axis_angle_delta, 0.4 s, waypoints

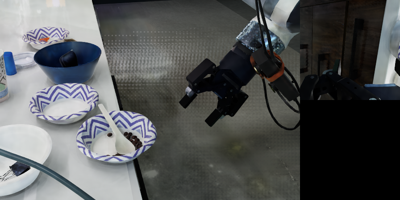R 391 -35 25, 35 60 -72, 37 62 69, 88. Camera 134 450 399, 52 -67 -53, -79 -61 0

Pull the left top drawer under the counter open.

position: 10.1 3.7 -13.6; rotation: 0.76 -0.52 -0.39 22.8
